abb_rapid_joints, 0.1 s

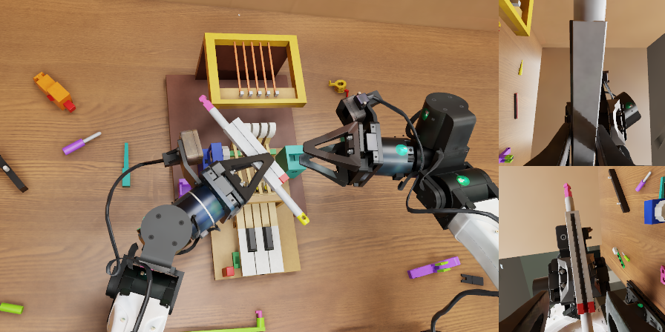R joints 10 87 61 -10 -73 61, 325 -32 283, 8 98 -17, -10 -16 -98, 44. L joints -18 72 26 48 35 -94, 315 39 268, 59 -81 3, 3 6 100, 18. Camera 140 206 860, 27 -23 -93, -6 -97 23
T_ROB_R: MoveAbsJ [9.6,87.1,61.2,-9.9,-72.7,61.2], vmax, fine, tool0;
T_ROB_R: g_MoveTo 43.8;
T_ROB_L: MoveAbsJ [-18.2,72.3,25.6,48.3,35.1,-93.5], vmax, fine, tool0;
T_ROB_L: g_MoveTo 17.6;

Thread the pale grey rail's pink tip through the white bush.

T_ROB_R: g_MoveTo 44.8;
T_ROB_L: MoveAbsJ [-23.9,75.7,25.9,58.0,39.8,-103.6], vmax, fine, tool0;
T_ROB_L: g_MoveTo 0.0;
